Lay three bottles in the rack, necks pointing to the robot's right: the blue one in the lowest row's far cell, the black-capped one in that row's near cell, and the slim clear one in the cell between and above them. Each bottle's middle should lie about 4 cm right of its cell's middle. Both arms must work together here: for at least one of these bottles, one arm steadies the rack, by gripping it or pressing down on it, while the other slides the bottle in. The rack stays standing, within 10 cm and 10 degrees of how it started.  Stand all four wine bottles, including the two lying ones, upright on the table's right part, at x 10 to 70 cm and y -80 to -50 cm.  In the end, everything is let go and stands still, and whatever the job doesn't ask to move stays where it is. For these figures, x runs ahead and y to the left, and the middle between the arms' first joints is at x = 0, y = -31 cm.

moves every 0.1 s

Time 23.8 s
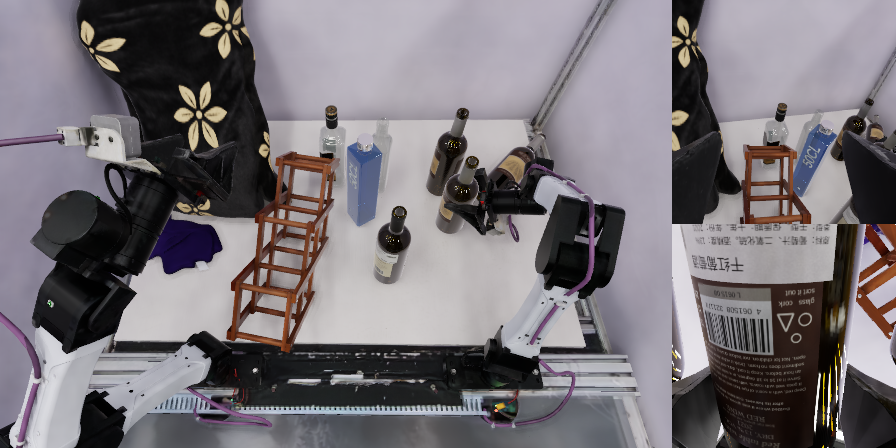C560 R560707387417545533467507406074 L453610347530487594592478468085

R497498498495500508490
R497501497494500507490
R497504497493500506490
R497507496492501504490
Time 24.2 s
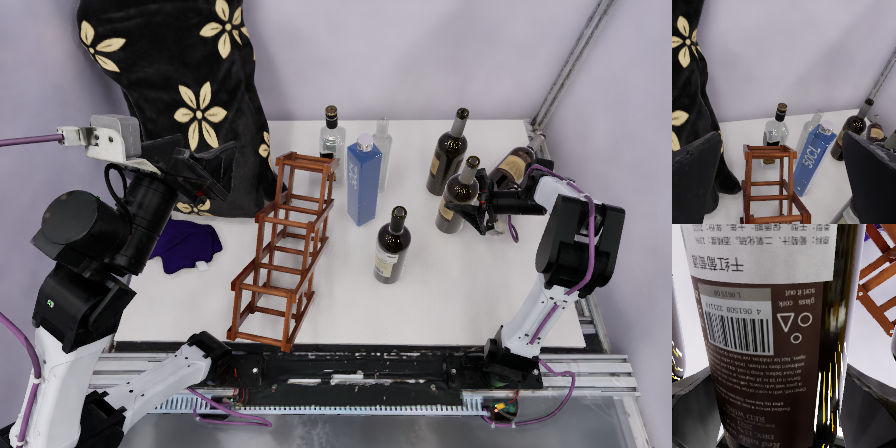C560 R561707387416544533466507406074 L453610347530487594592478468085

R497508496492500503490
R497508496492500503490
R497508496492500503490
R497507496492500503490
R497508496492500503490
R497508496492500503490
R497507497493500503490
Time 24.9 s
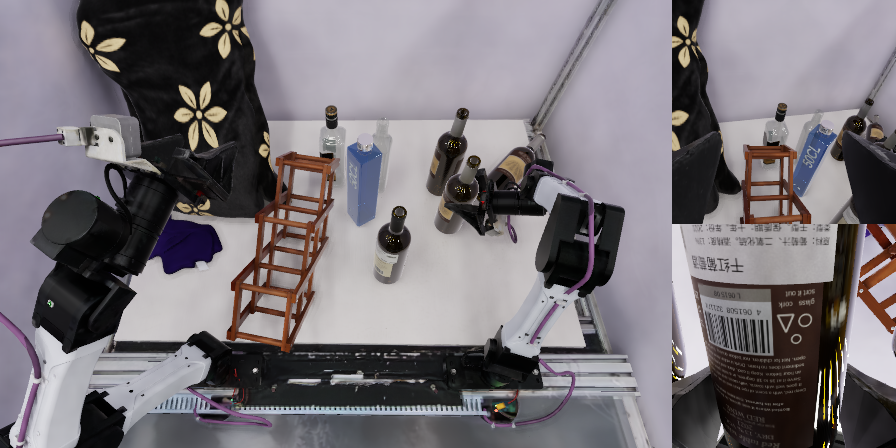C560 R560707387415542533466505406074 L453610347530487594592478468085

R498507497494500501490
R498507497494501500490
R498507497494501499490
R498507497494500499490
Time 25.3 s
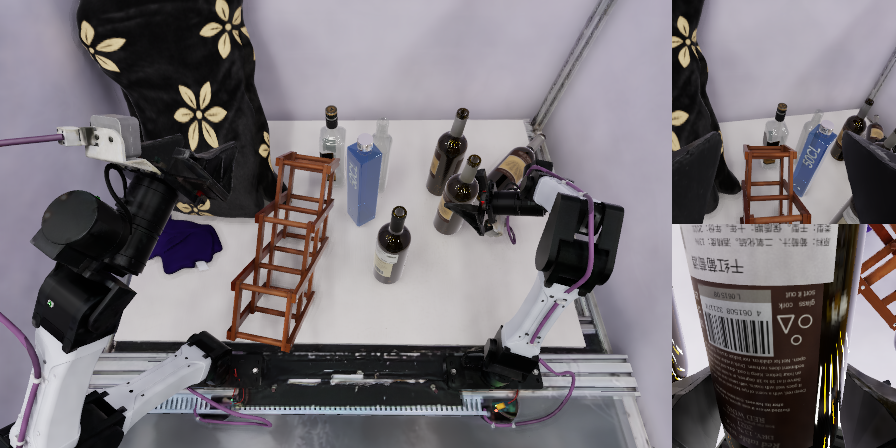C560 R560707387415541532466503406074 L453610347530487594592478468085

R499507497495500499490
R500506497496500499490
R500506497497500499490
R500506498497500498490
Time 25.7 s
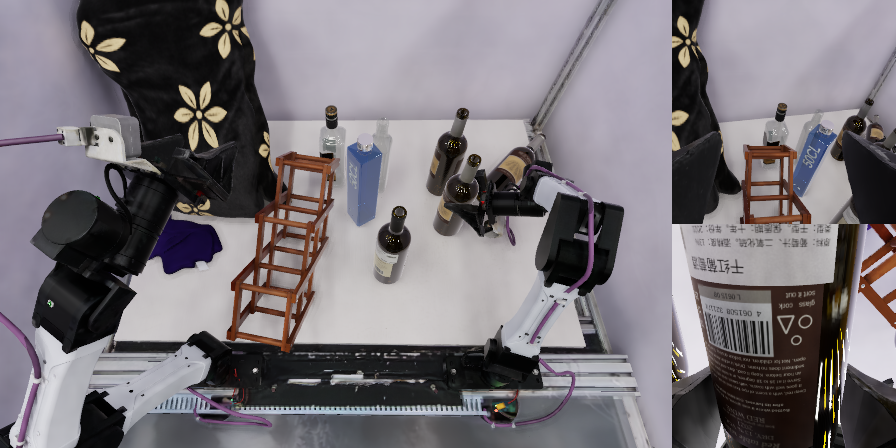C560 R560707387415541532466502406074 L453610347530487594592478468085

R500506498497500498490
R500506497497500498514
R500505498498500498512
R501505498498500498511
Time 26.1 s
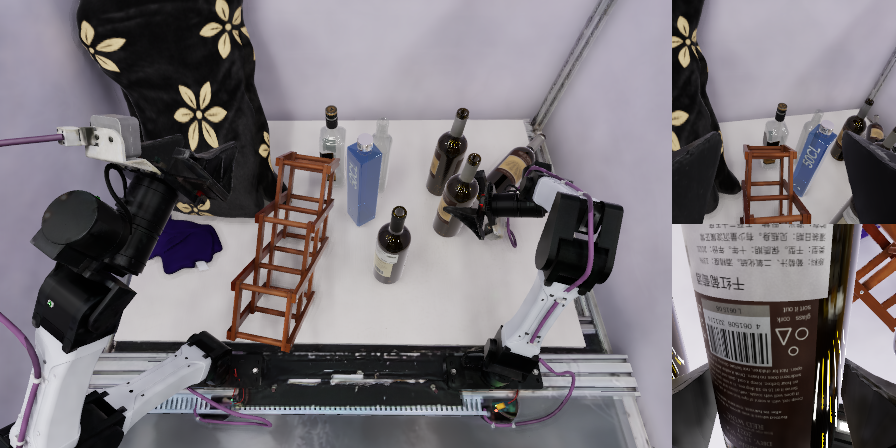C560 R561710386416545530465499406083 L453610347530487594592478468085

R500498498
R505488491502498502500
R510483484501496503500
R521476480502496502500
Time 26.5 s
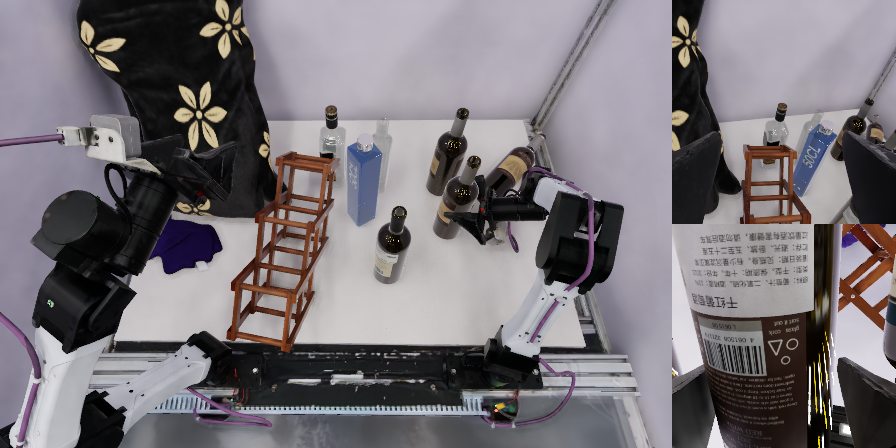C560 R561711383415546527467495406084 L453610347530487594592478468085

R533470481502497502500
R533471486504497501500
R535477492506494495500
R536482496508491489500
